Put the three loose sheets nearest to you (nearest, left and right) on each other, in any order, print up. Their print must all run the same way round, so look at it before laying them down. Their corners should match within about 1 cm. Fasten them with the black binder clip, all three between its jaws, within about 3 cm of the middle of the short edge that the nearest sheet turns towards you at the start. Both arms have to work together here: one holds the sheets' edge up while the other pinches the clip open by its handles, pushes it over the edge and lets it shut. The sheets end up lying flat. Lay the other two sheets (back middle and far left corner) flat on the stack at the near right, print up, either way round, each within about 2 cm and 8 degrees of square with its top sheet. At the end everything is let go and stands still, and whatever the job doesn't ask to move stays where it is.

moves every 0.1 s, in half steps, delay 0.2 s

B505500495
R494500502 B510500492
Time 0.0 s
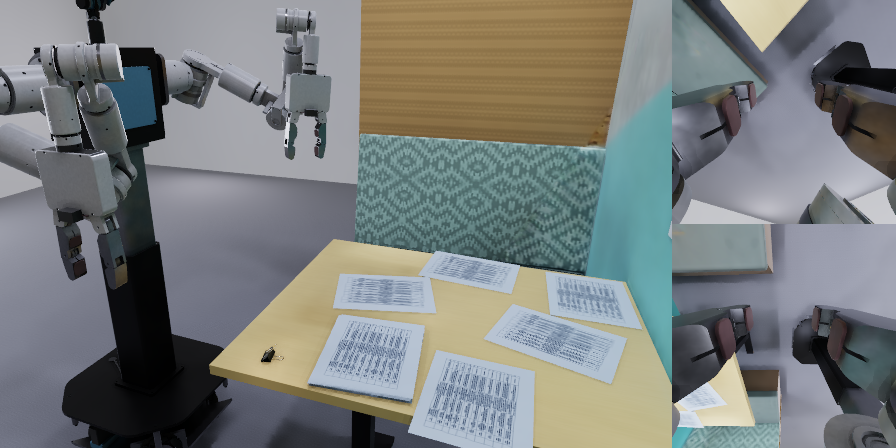C519 R370615487501600502408500539101e367569533 L470588680493600500411494454102e453545717 E500537

R494500502 B515500489
B518499487
R496500501 B519499486
R496500501 B520499486
B520499486
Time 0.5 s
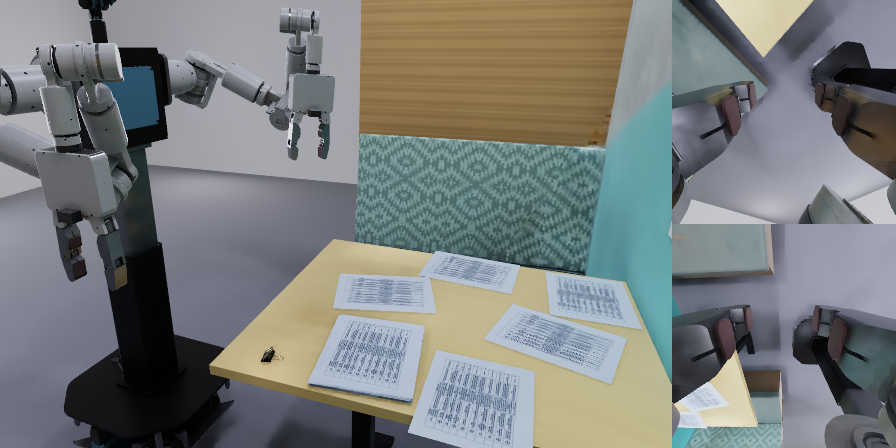C519 R371615485501600502409500541101e368568531 L474588676493600500410494456102e458545714 E500537

B520499486
B520499486
B519499486
B519498485
B519498485
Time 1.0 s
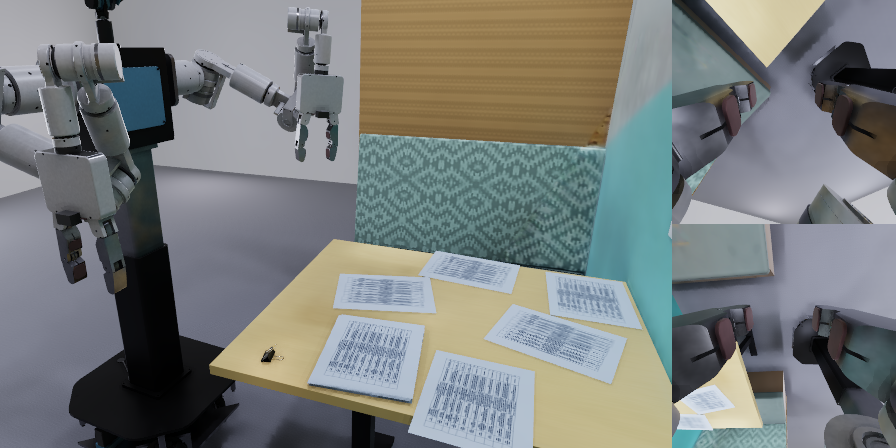C519 R372615481501600502410500544101e371568527 L482588669493600500409494459102e467545707 E500537

B520498485
B520499485
B520499485
B520499485
B520498486
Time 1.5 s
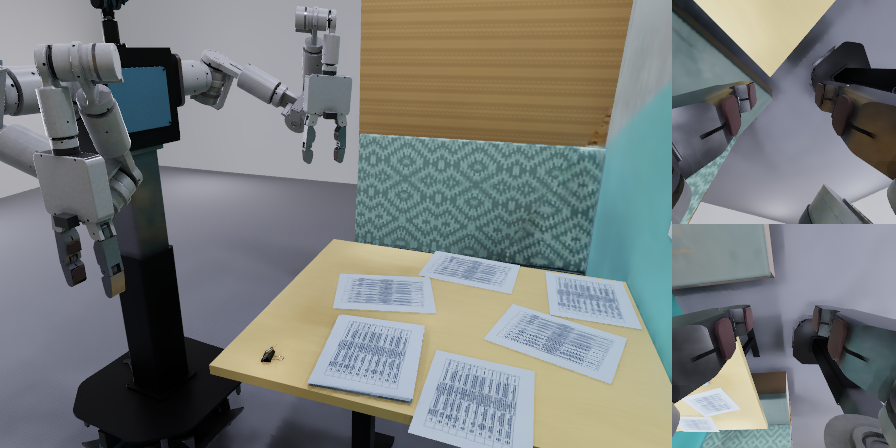C519 R373615478501600502411500546101e374568524 L488588662493600500408494461102e474545700 E500537

B520498486
B520498486
B519499485
B519499485
B519499485
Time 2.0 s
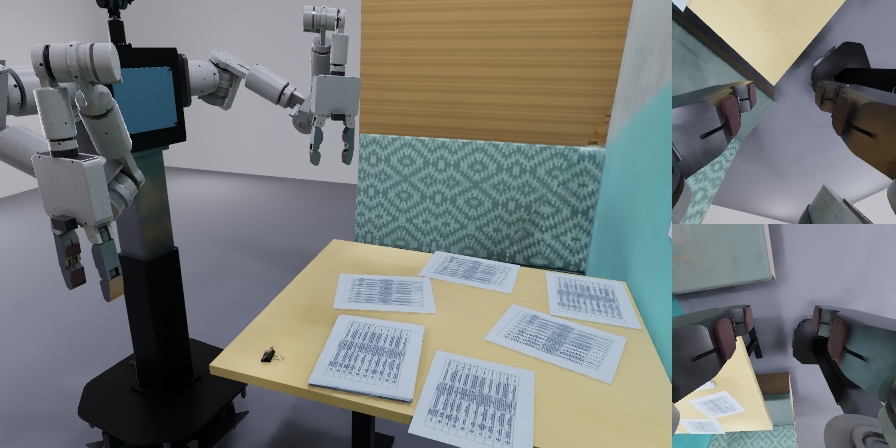C519 R375615474501600502413500549101e376568520 L495588655493600501407494464102e482545693 E500537

B520499485
B520498485
B520498485
B520498486
B520499485
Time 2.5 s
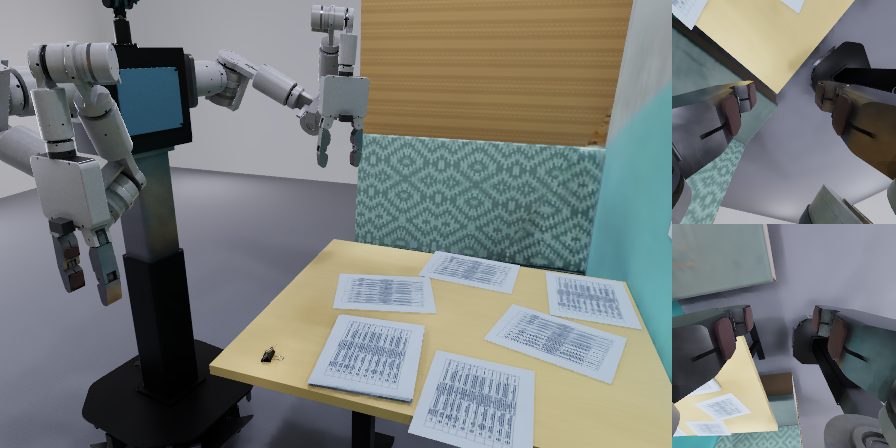C519 R376615470501600502415500552101e379568516 L502588646493600501406494467102e491545686 E500537

B520499485
B520499485
B519499485
B519499486
B519499486
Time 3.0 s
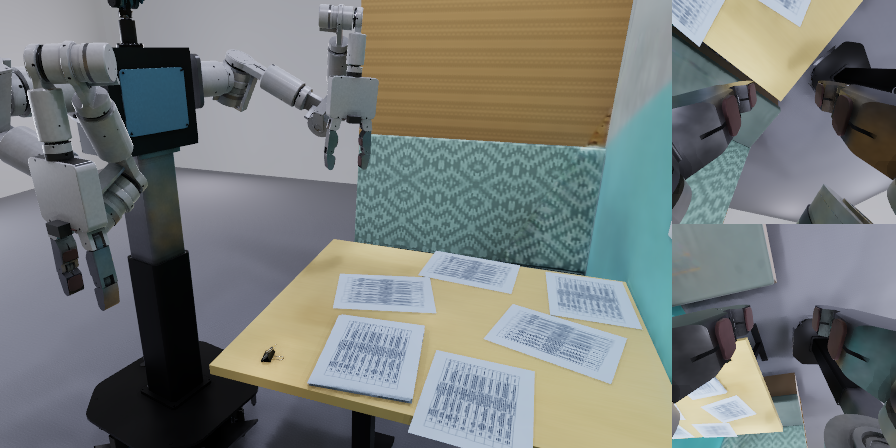C519 R376615466501600502416500555101e381568512 L508588638493600501405494470102e498545678 E500537

B520498486
B520498486
B520498485
B520499485
B520499485
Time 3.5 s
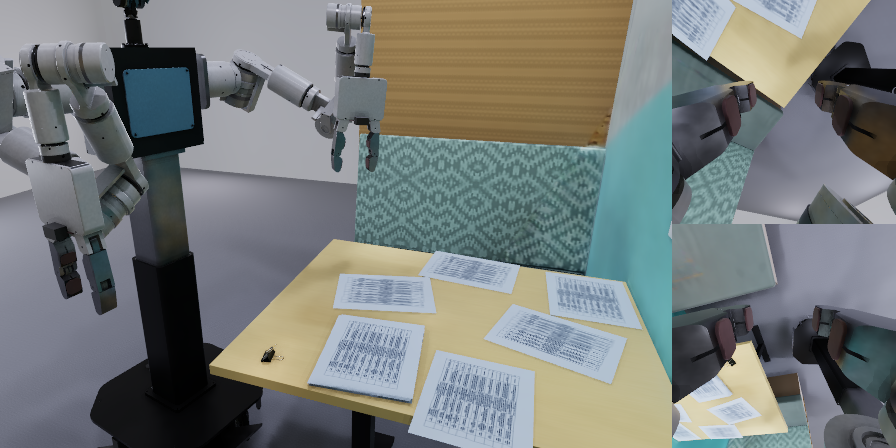C519 R377615462501600502418500557101e383568508 L514588630493600501404494473102e505545670 E500537

B520499485
B520499485
B520499485
B519499485
B519499486
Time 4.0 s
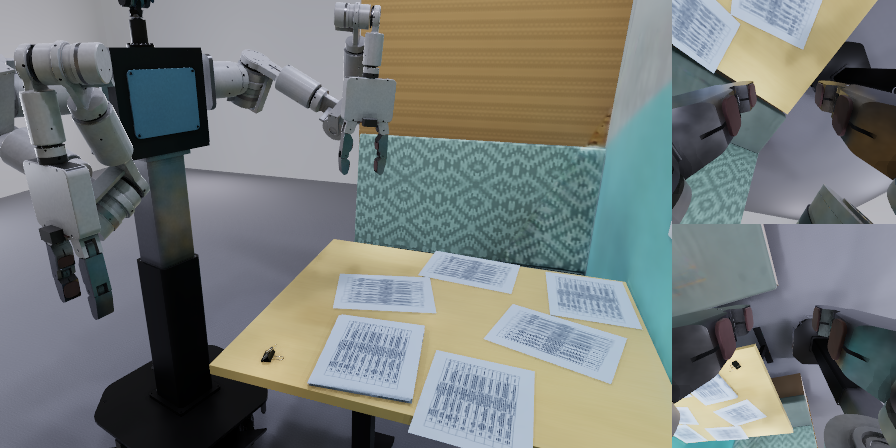C519 R378615458502600502420500560101e385568504 L520588622493600501403494476102e512545662 E500537

B519498486
B520498486
B520498485
B520499485
B520499485
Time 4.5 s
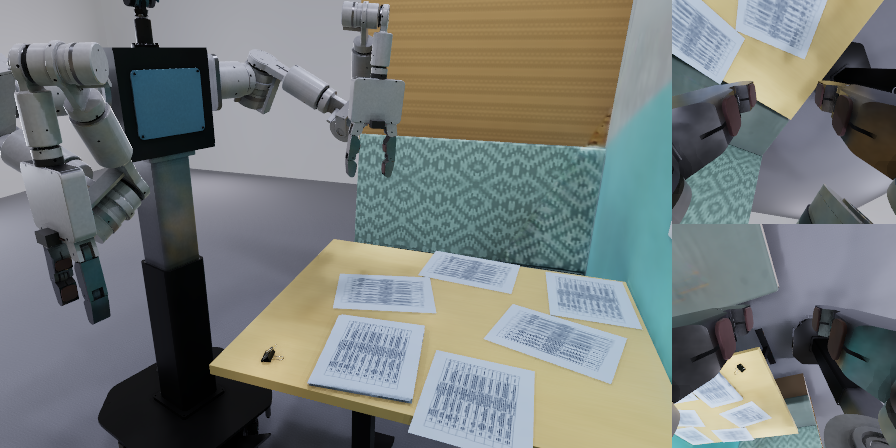C519 R378615454502600502422500562101e387568500 L526588614493600502402494479102e519545654 E500537

B520499485
B520499485
B520499485
B520499485
B520499485
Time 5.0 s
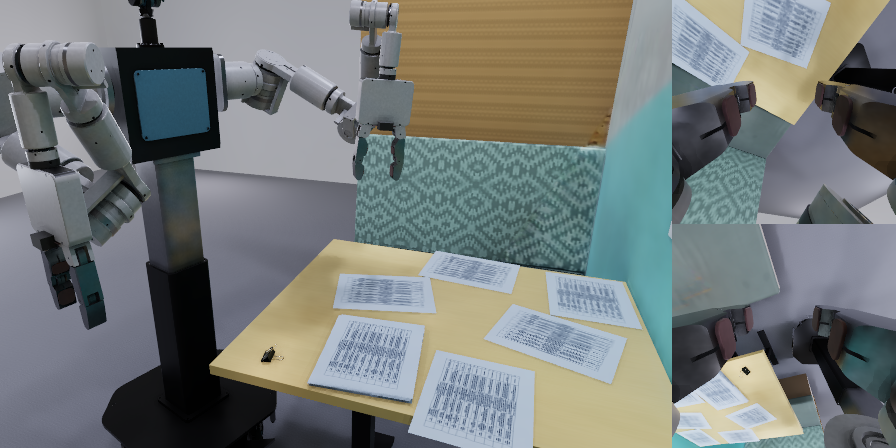C519 R379615451502600502423500564101e389568496 L530588606493600502402494482102e525545647 E500537

B520499486
B520499486
B520499486
B520499485
B519498485
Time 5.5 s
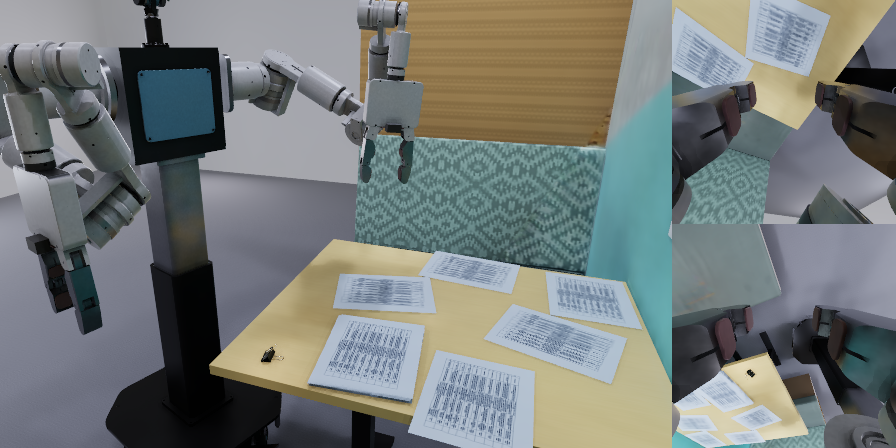C519 R379615447502600501425500567101e390568491 L535588598493600502401494485102e531545638 E500537

B519498485
B519498485
B520499485
B520499485
B520499485
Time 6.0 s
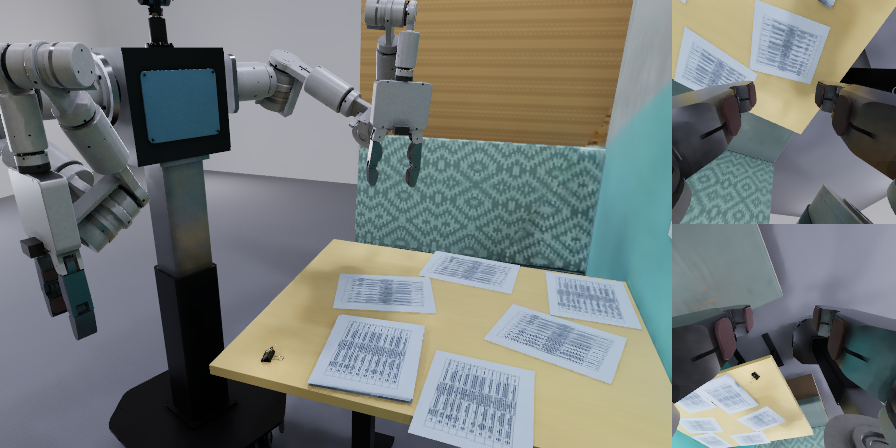C519 R379615443502600501428500569101e392568487 L540588588493600502401494488102e538545628 E500537

B520499485
B520499486
B520499486
B520499486
B520499485
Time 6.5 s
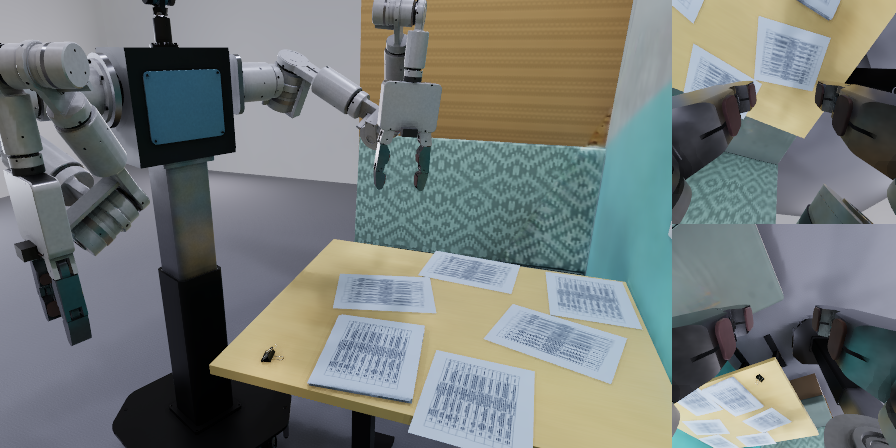C519 R379615439502600501430500571101e393568483 L544588580494600502401494491102e543545620 E500537

B520499485
B520499485
B520499485
B520499485
B520499485
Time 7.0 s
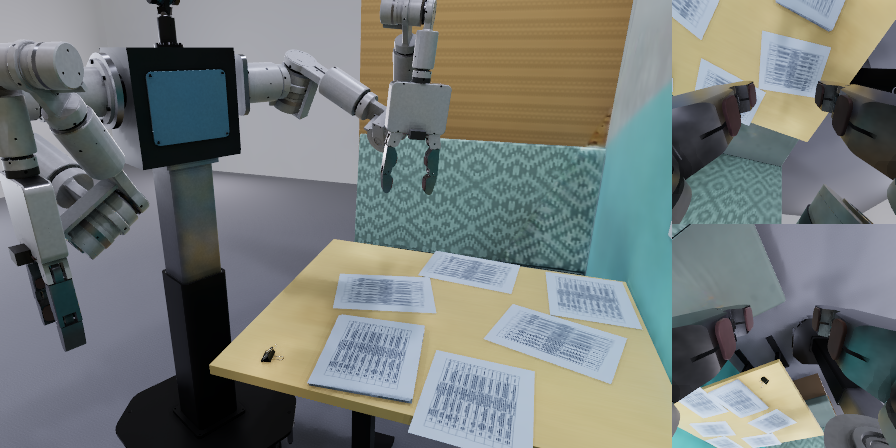C519 R379615435502600501432500573101e395568478 L549588570494600503400494494102e548545611 E500537

B520499485
B520499485
B520499486
B520499486
B520499485
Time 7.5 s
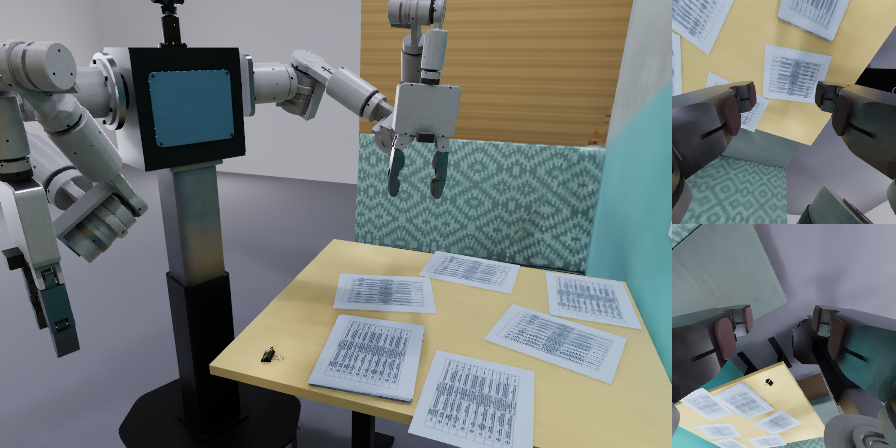C519 R379615431502600501434500575101e396568474 L553588561494600503400494497102e554545602 E500537

B520499485
B520499485
B515499489
B510499492
B505500495
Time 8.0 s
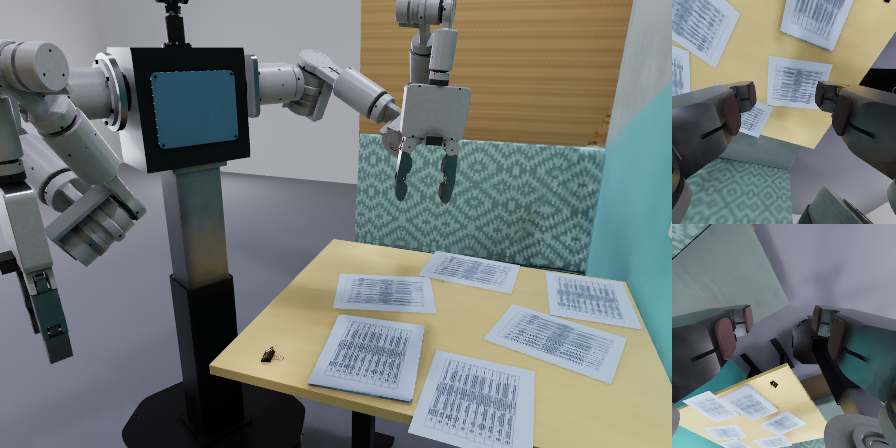C519 R378615427502600501436500577101e396568470 L556588552494600503400494500102e558545594 E500537

hold
hold
hold
hold
E583571
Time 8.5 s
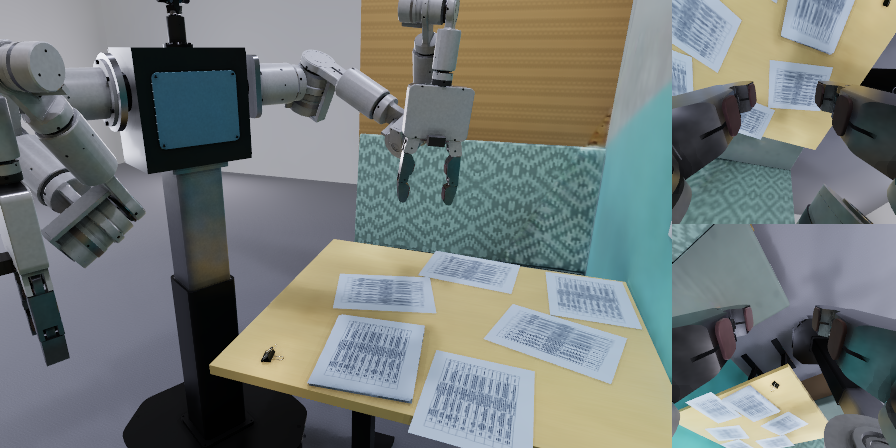C519 R378615426502600501437500578101e397568469 L557588550494600503400494501102e559545591 E505542

E583571
E540529
E506502
hold
hold
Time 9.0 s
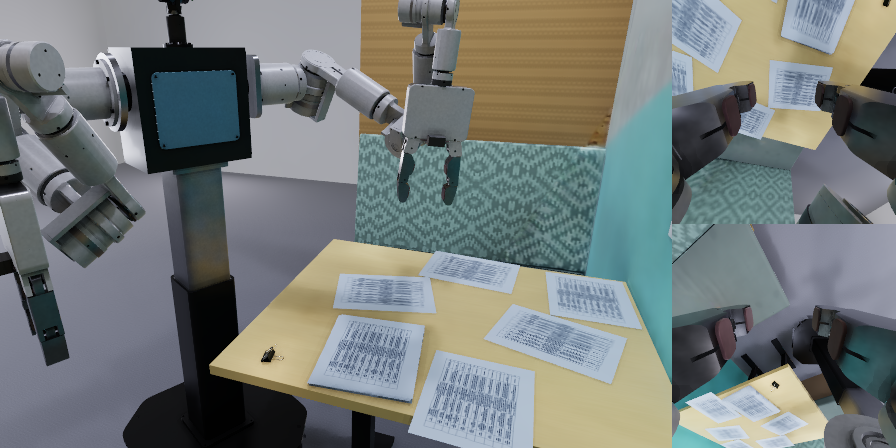C519 R378615426502600501437500578101e396568469 L557588550494600503400494501102e560544591 E516551

L508498502500492500500
L516498502502486499500
L525500503502476499500e525476539
L531500504502470499500e531472549
L553500516502456496500
L565500515502442496500
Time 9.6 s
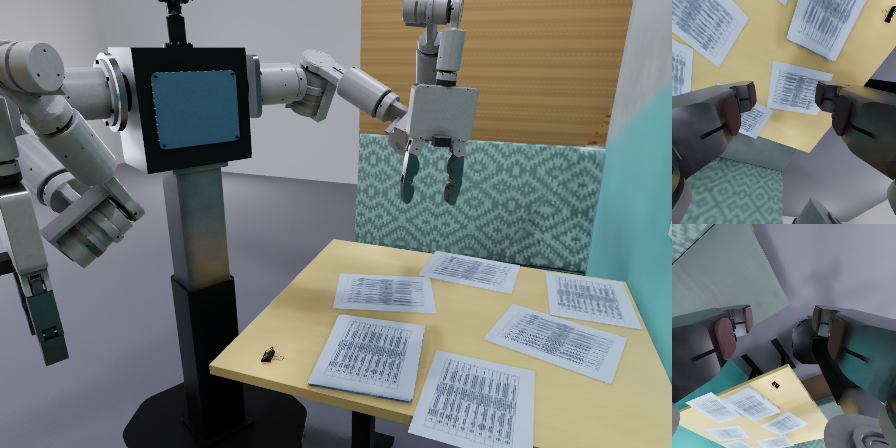C519 R378615427502600501437500578101e396568469 L561588550494600503401494486102e562542595 E516551

L579498518503430498500
L588498522502420496500e521474539
L595510529504414495500e519482545
L601520537504412495500
L597546539502412496500
